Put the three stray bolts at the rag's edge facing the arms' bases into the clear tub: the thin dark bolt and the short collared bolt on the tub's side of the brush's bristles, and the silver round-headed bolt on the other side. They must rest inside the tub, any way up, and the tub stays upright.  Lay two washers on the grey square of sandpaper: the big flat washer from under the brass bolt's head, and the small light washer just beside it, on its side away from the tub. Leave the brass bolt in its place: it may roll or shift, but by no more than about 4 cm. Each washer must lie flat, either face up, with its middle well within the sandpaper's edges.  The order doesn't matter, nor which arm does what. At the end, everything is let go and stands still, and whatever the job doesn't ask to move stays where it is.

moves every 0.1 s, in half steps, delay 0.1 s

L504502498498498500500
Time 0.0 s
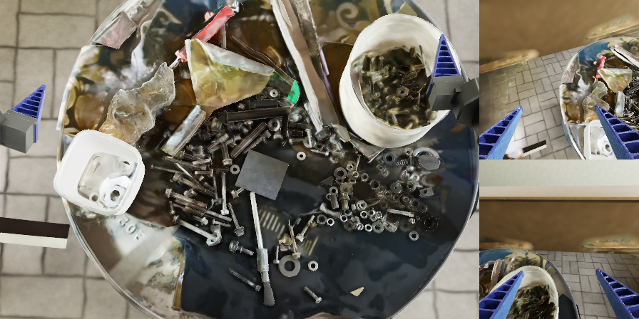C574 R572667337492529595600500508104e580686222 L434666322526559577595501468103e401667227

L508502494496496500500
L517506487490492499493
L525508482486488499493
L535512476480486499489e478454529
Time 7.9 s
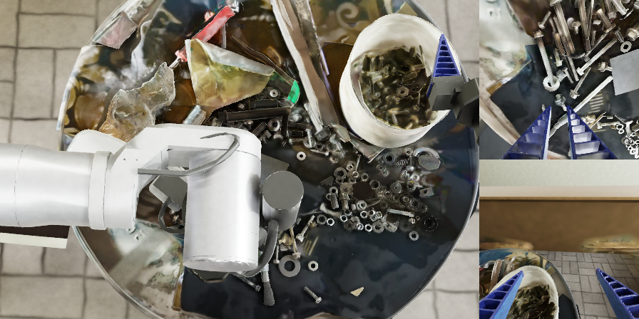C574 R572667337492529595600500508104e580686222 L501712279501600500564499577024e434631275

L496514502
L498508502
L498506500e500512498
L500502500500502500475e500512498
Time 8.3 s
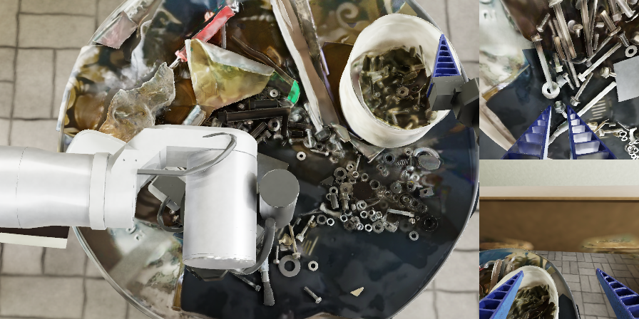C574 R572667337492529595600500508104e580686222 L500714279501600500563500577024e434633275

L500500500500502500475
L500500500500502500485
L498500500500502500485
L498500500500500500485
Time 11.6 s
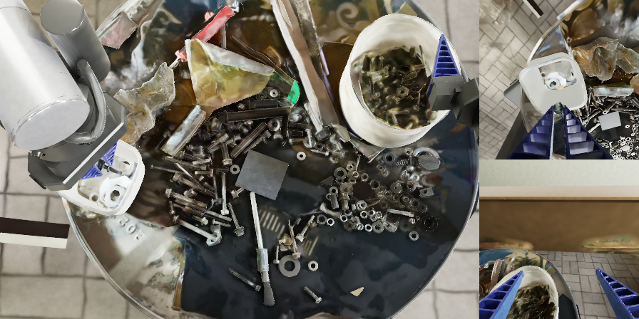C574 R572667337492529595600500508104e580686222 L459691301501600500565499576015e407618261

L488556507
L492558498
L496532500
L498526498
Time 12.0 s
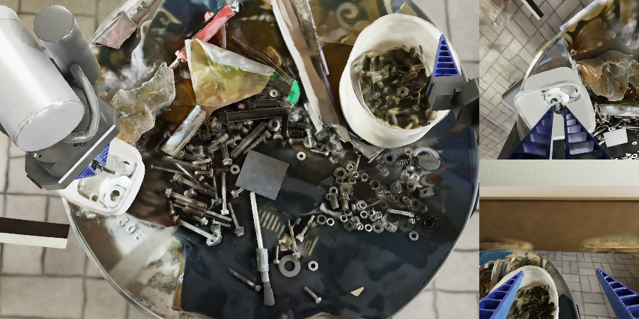C574 R572667337492529595600500508104e580686222 L455701303501600500564499576015e406622261

L500528500
L500530498
L500524500
L500520500
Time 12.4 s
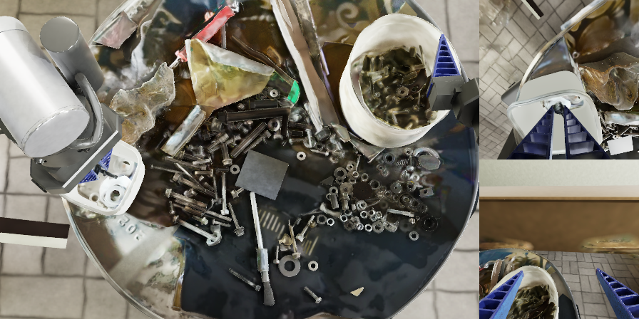C574 R572667337492529595600500508104e580686222 L455706303501600500564499576015e406624261

L500514500
L500512500
L498512500
L498514500
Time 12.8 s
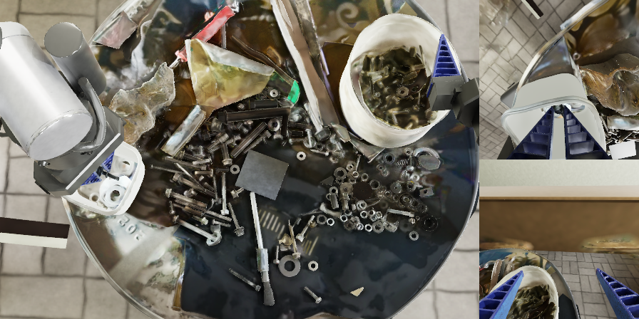C574 R572667337492529595600500508104e580686222 L455708303501600500564499576015e407625261

L500512500
L500510500500500500514
L500510500500500500508
L500508500500500500505
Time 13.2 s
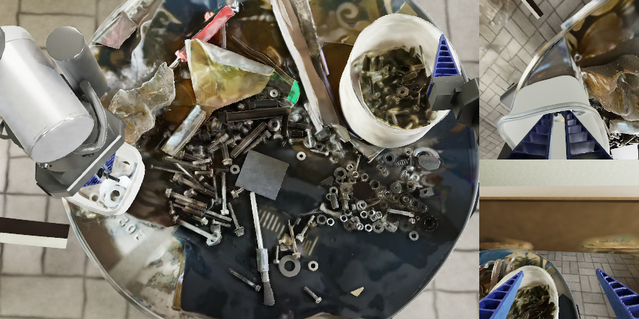C574 R572667337492529595600500508104e580686222 L455710303501600500564499576016e407626261

L500504500
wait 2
L500494500
L500484500
L500460500
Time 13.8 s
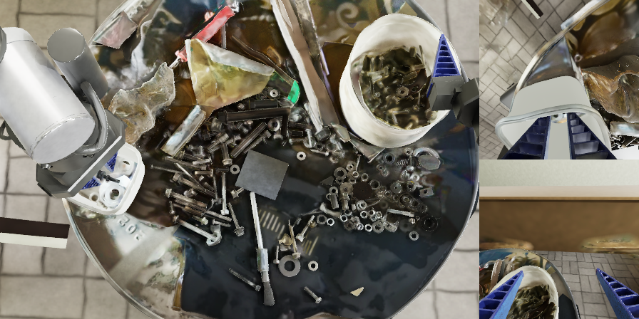C574 R572667337492529595600500508104e580686222 L455710303501600500564500576023e407626261

L500440502
L506418502
L510406497
L533430486502502500494
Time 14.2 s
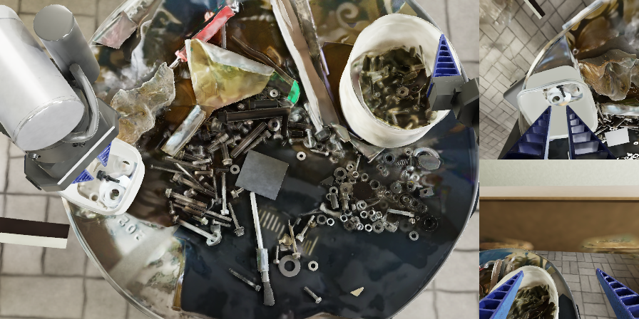C574 R572667337492529595600500508104e580686222 L455697302501600499564500577023e407621261

L553462475502502500494
L556478469
L556490471
L560502466
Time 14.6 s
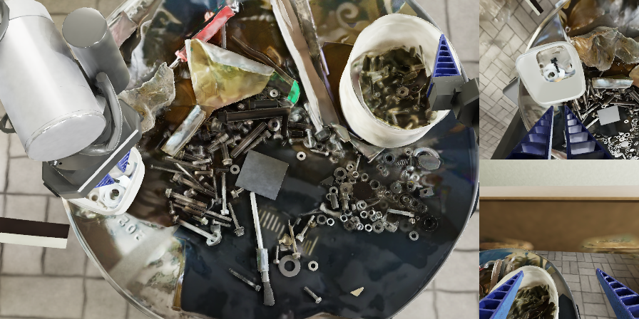C574 R572667337492529595600500508104e580686222 L464690299501600500564499576017e409618263

L558508467
L558512468
L560516466
L556516467
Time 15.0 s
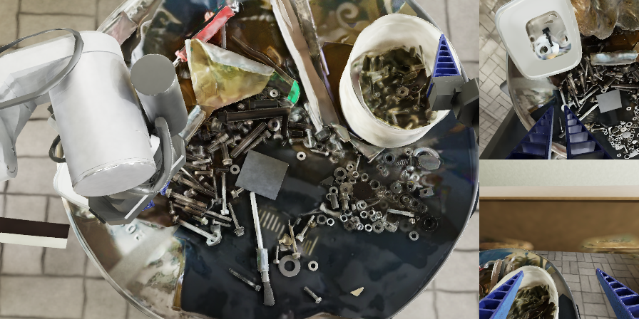C574 R572667337492529595600500508104e580686222 L477692291501600500564500577017e415620267

L556518469
L560518468
L558518468
L556516469
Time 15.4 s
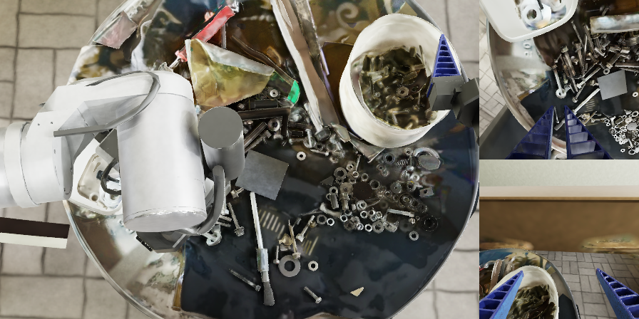C574 R572667337492529595600500508104e580686222 L490696284501600500565500576017e424623272

L558518467
L556518469
L556518469
L558518468
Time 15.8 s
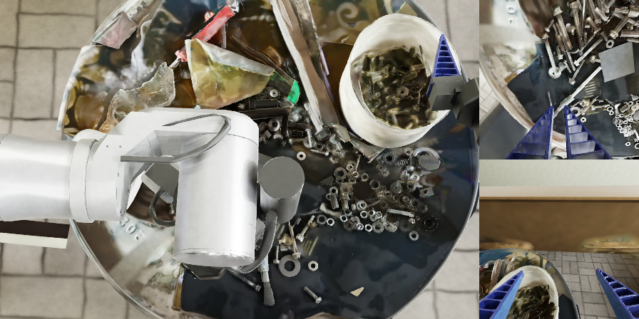C574 R572667337492529595600500508104e580686222 L500699278501600500565500576017e433626275

L556516471
L556516471
L554516473
L545514475
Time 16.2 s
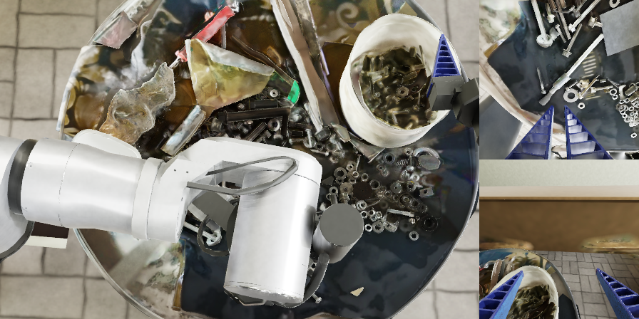C574 R572667337492529595600500508104e580686222 L513704271501600500565500576017e446629277

L529510484
L525508488
L525506490
L521506489
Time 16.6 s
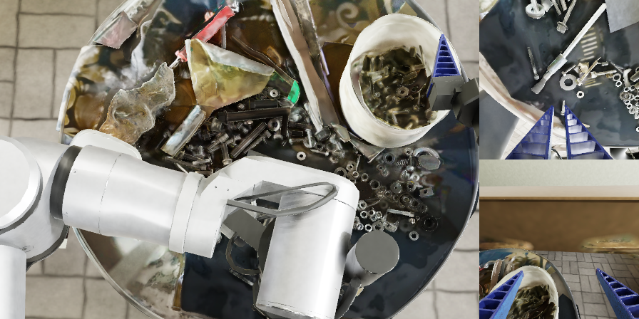C574 R572667337492529595600500508104e580686222 L520706267501600500565500576017e453631278

L518504493
L514504495
L512502495
L506500498
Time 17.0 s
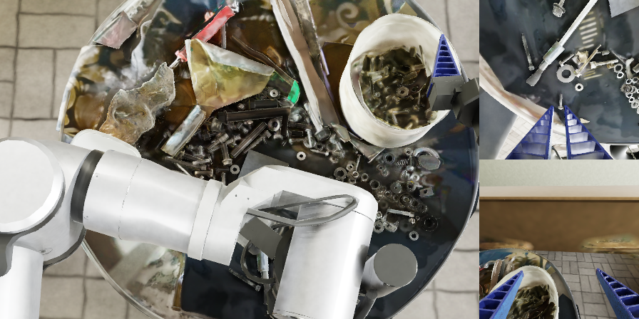C574 R572667337492529595600500508104e580686222 L523707265501600500565500576017e457632277

L506500500
L508502498
L512502495
L510502497
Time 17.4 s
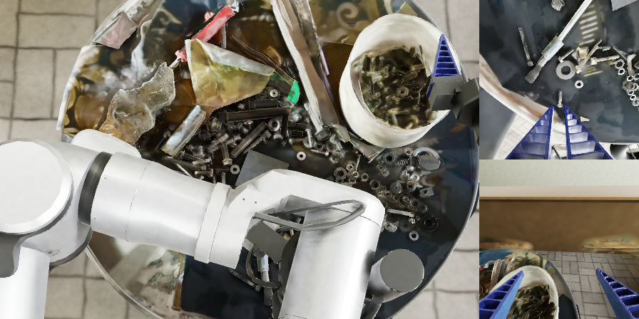C574 R572667337492529595600500508104e580686222 L525708264501600500565500576017e458632277

L506500500
hold
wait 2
L500506502500504500500
L500512500500510500500
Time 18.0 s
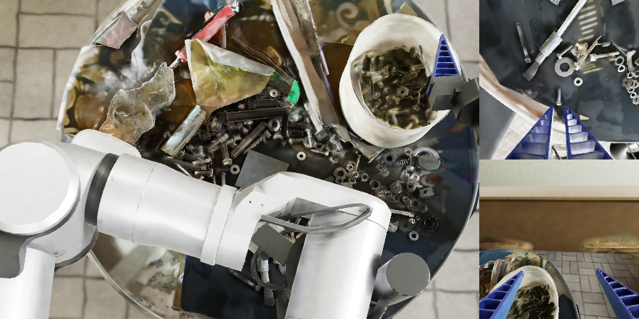C574 R572667337492529595600500508104e580686222 L526708264501600500566499575017e459633277

L500518500500510500500
L500522498500510500500
L498522498
L498518498
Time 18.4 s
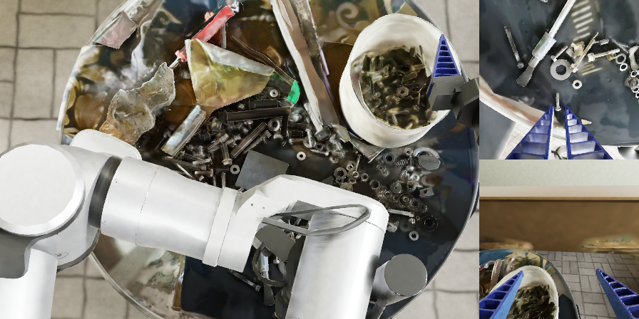C574 R572667337492529595600500508104e580686222 L526712264501600500571499571017e460634277

L500510500
L500506498
L500504498500500500483
L500502498500500502483
